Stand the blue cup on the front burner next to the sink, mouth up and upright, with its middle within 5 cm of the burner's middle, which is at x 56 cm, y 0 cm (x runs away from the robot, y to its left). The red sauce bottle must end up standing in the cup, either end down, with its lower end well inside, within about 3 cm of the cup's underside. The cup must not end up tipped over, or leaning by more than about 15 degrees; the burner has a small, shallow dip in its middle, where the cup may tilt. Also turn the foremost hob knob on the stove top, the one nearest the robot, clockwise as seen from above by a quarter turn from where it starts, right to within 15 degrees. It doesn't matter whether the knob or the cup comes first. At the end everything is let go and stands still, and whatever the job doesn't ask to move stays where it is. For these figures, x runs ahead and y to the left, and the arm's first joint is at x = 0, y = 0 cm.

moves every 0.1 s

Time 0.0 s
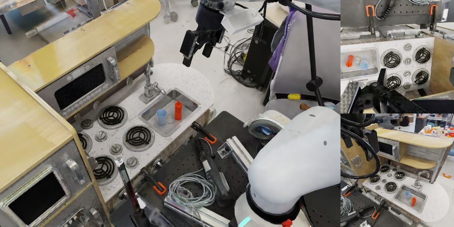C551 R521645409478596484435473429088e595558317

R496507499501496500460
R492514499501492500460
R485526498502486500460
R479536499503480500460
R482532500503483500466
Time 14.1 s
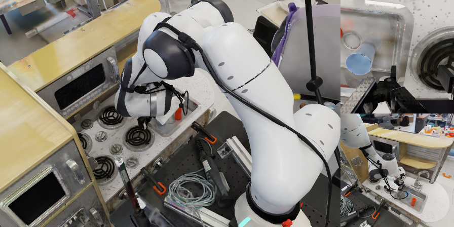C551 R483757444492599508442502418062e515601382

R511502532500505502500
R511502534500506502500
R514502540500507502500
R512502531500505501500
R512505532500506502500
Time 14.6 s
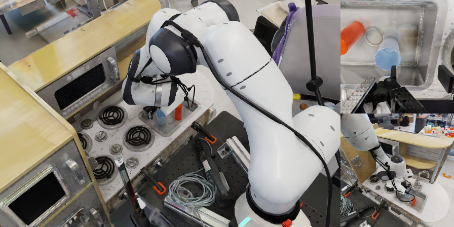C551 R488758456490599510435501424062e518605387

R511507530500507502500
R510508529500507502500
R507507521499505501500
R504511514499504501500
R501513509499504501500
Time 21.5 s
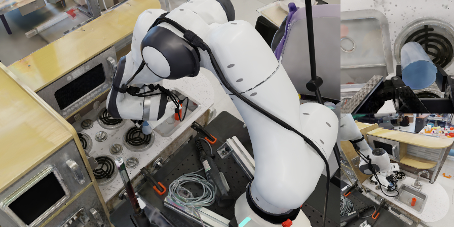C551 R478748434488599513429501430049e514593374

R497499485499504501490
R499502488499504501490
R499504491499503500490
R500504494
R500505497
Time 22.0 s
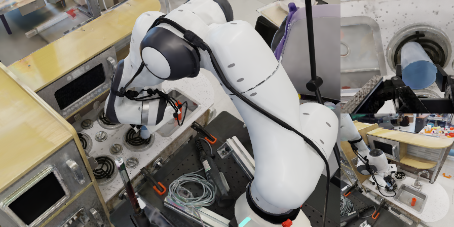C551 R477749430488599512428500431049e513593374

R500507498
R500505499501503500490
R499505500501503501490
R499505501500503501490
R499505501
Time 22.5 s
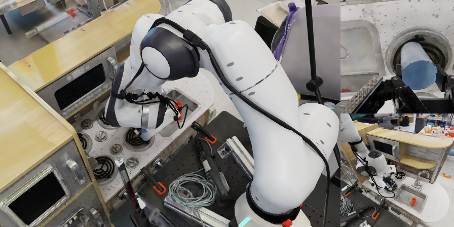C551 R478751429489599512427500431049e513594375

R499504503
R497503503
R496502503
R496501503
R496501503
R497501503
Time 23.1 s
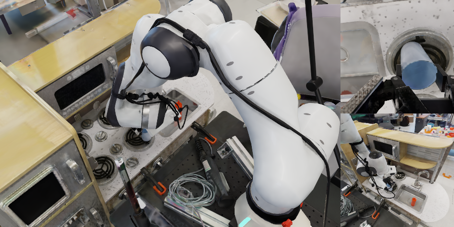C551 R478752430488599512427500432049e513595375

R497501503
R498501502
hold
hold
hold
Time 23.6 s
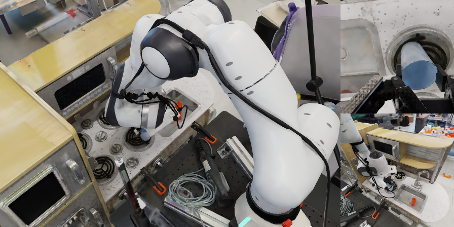C551 R477752430488599512427500432049e513595376

hold
hold
R500500499500500500524
R500500499500500500524
R500500499500500500524
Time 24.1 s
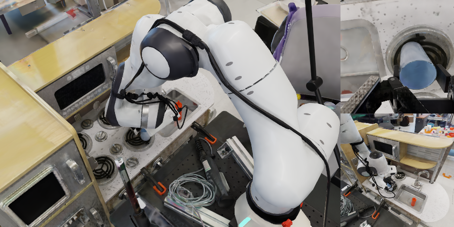C551 R477752430488599512426500432060e513595376

R500500499500500500517
R500499500500500500508
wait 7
R500488500
R500478500
R504468503
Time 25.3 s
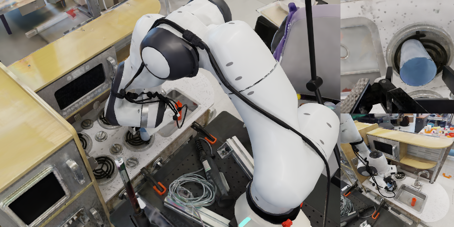C551 R477750432488598514426500433072e513594375

R508461504
R518469511497499498500
R527478518495499497500
R526488514495499497500
R529496518495499496488
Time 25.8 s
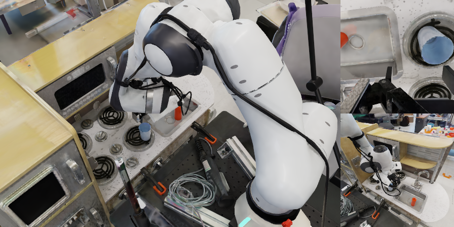C551 R482742439489599513425501433072e516589373

R529500521494499497488
R529502528494498497490
R523503524495498498500
R523506528495498497500
R524509529495497497500
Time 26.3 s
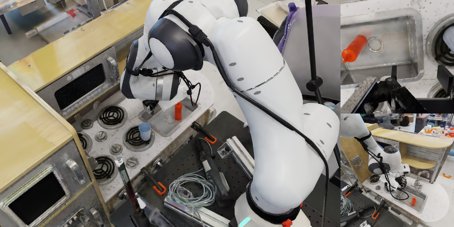C551 R491742449492599509424500434060e519590377

R527511534495497496500
R522510528496497497500
R523511530496496497500
R524511531496496497500
R527511535495496496500
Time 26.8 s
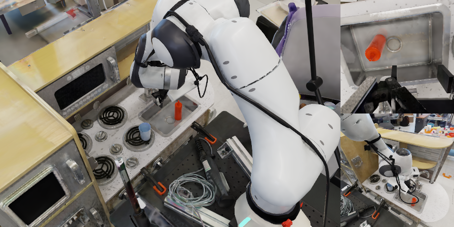C551 R500744460495600506424500435060e520594383

R522510528496496497500
R522511529496496497500
R521511527496496497500
R520511526496496497500
R515509520496496497500
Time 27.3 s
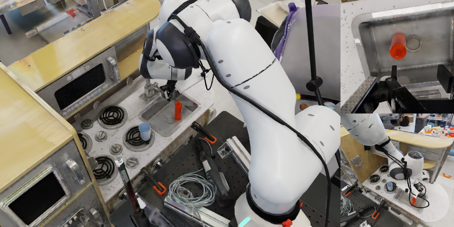C551 R508747471497600504424500435060e522600388

R511513514496496497500
R508516509496496498500
R506517506496497498500
R506517506497497498500
R505514505497497498500
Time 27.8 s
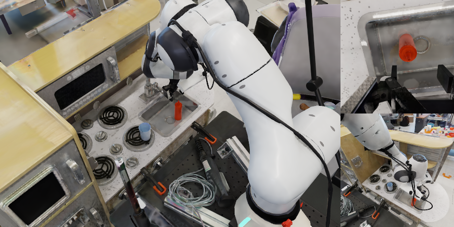C551 R510752474499600502424500434060e522605391

R504512504497497498500
R503511502497497499500
R503508501497497499500
R503507501497497499500
R502507500497497499500
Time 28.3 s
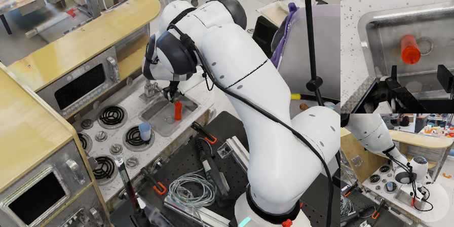C551 R511755474499600502425501434060e522608392

R502506500498497499500
R502506500498497499500
R502505500498497499500
R502504500498497500500
R501503500498498500500
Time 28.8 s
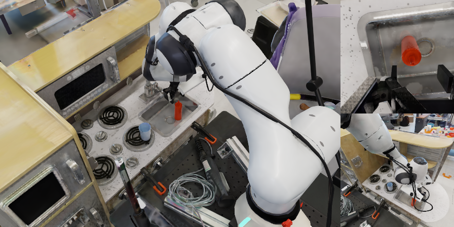C551 R511756474500600502425501434060e522609392

R501502500498498500500
R501502500498498500500
R501502500498497500500
R501502500498498500500
hold
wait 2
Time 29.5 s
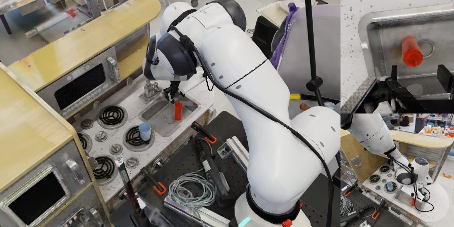C551 R511756475500600500426500433060e522610393

hold
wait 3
R501507499
R502515498
R502521499
R502523501
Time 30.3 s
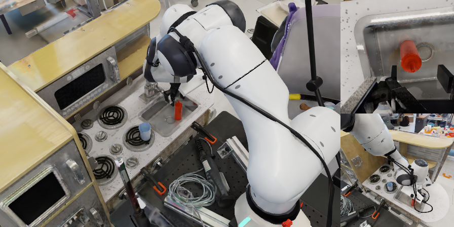C551 R512760473500600498426499432060e522611394

R501521504
R500516505
R500513506
R499511506
R499510505
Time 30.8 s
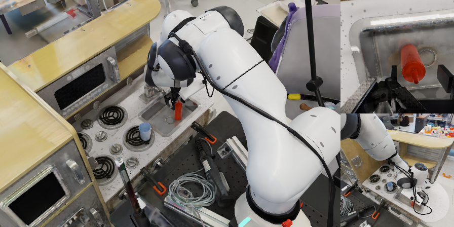C551 R512765473500600497426498432060e522616395

R500508505
R500508504
R500507504
R500505504
R500503505
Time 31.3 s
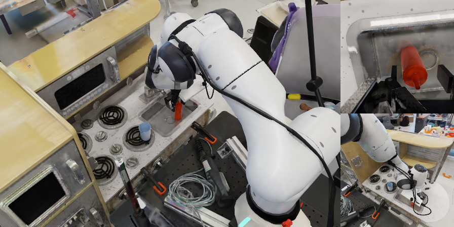C551 R512768473500600497427498432060e522618396

R500502505
R499501505
R499501503
R499501502
hold
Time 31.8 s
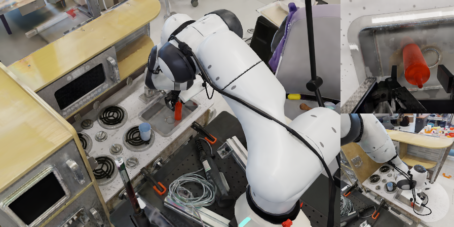C551 R512768474500600500426500433060e522618396

hold
hold
R500500500500499500460
R500500500500499500460
R500500499500500500460
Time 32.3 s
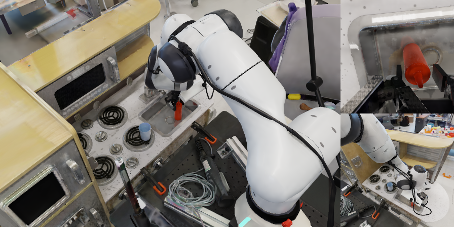C551 R512768474500600500426500432043e522618396

R500500499500500500460
R500500499500500500462
R500500499500500499469
R500500499500500499469
R501500499500500499469
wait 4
R501489499
R501478499
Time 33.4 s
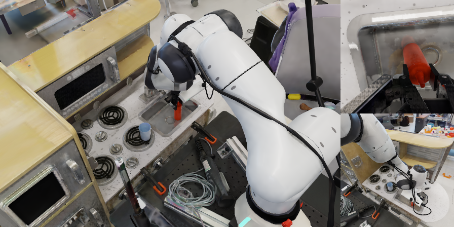C551 R512768474500600500427500432032e522617396

R502456499
R502436498
R500420491
R498412483496502501490
R500433480496502501490
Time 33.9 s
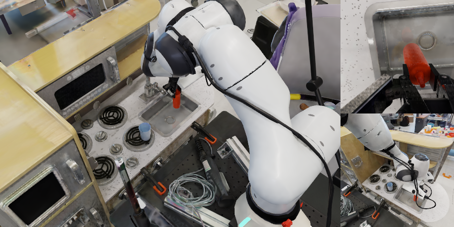C551 R509749477500600503427502431032e521606390

R492444465496502500490
R484453452496502499490
R479460446496502499490
R476464445496502499490
R478466448497502499490
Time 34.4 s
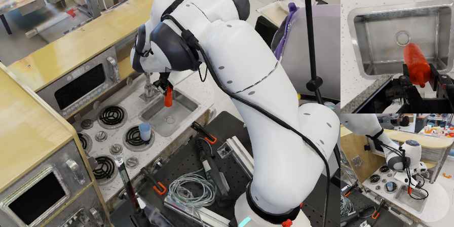C551 R500735465499600502427501431032e519592380

R489473460497502499490
R491474463497502499490
R490473463498502499490
R486471460
R489475466
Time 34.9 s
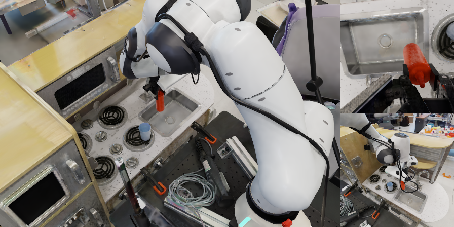C551 R491729454500600502427501431032e518585371

R487477463
R486480462
R483480459
R488483466
R488486467
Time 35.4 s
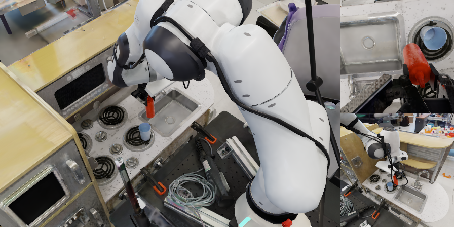C551 R482725442500600501427501431032e517581363

R491489469
R492491472
R495491477
R497495481
R500497485
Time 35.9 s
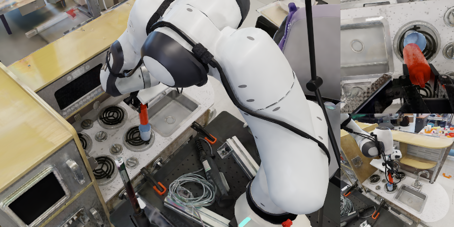C551 R477725434500600500427501431032e516580358

R501499487
R501500488
R501499490
R501501492
R502503494
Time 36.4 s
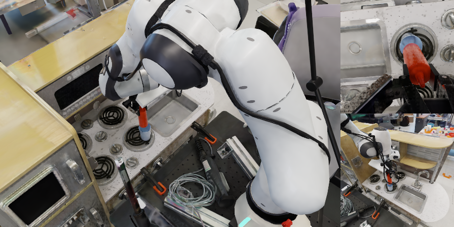C551 R476726432501600501427501431032e515580357

R502505495
R502506496
R502506497
R502505498
R502503498
